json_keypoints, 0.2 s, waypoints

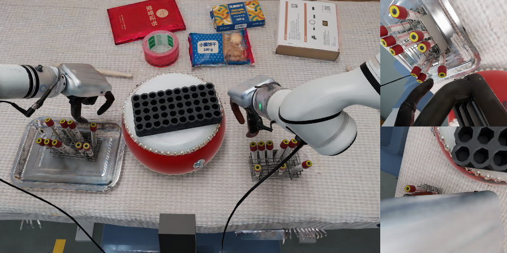R 352 -120 116, -28 12 -95, 92 33 -23, 31, tips -14 93 124, -30 119 150, -27 73 82, -42 76 72, -57 80 60. L 381 222 105, -37 -6 -93, 75 -61 -26, 30, tips 9 97 124, 28 124 146, 27 80 87, 42 86 73, 58 86 61. Camera -12 -17 722, 51 3 -86, 2 -100 -2
{"right": {"points": [385.4, -134.6, 230.0, 328.5, -128.1, 121.6, 374.9, -111.3, 110.1], "thumb": [-14.3, 92.8, 124.1], "index": [-30.0, 119.0, 149.8], "middle": [-26.5, 73.3, 82.2], "ring": [-42.0, 75.7, 72.4], "little": [-57.3, 80.5, 59.9]}, "left": {"points": [425.3, 229.0, 216.5, 399.5, 206.9, 98.7, 361.7, 237.6, 112.0], "thumb": [8.6, 96.5, 124.3], "index": [27.9, 123.6, 146.2], "middle": [26.5, 79.8, 87.1], "ring": [41.8, 85.6, 73.5], "little": [57.6, 85.9, 60.8]}}

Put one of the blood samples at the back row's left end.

{"right": {"points": [385.6, -135.0, 230.3, 329.0, -128.7, 121.8, 374.2, -112.3, 110.5]}, "left": {"points": [417.7, 229.6, 202.0, 391.0, 206.3, 84.6, 353.5, 236.5, 97.8]}}
